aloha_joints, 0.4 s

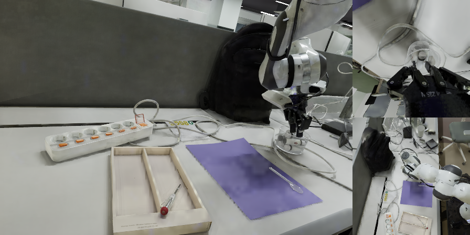R joints -5 58 -37 -91 17 144 69, 530 -481 75, -14 -34 -93, 94 -35 -1, 38. Camera 78 330 350, 80 -48 -36, -45 -88 18
[-0.090, 1.007, -0.654, -1.593, 0.292, 2.513, 1.204, 0.43]

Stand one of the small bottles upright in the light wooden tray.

[-0.097, 1.030, -0.648, -1.578, 0.301, 2.522, 1.220, 0.43]
